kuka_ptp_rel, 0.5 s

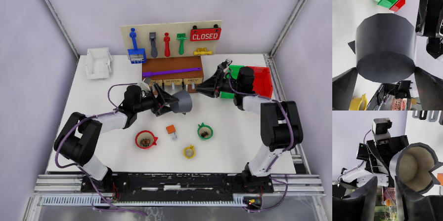R joints 4 102 52 38 -67 75, 367 -104 201, 30 95 -7, 4 -9 -100, 27. L joints -26 93 41 32 34 -67, 318 14 148, 45 -85 -29, -2 -33 94, 84. Camera -166 14 957, 49 3 -87, 1 -100 -3

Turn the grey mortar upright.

R: PTP_REL {A1 0.15, A2 0.37, A3 -0.03, A4 1.06, A5 -0.04, A6 0.97}
R: GRIP(26.0)
L: PTP_REL {A1 -0.10, A2 0.13, A3 -0.26, A4 0.82, A5 -0.51, A6 -0.58}
L: GRIP(66.9)
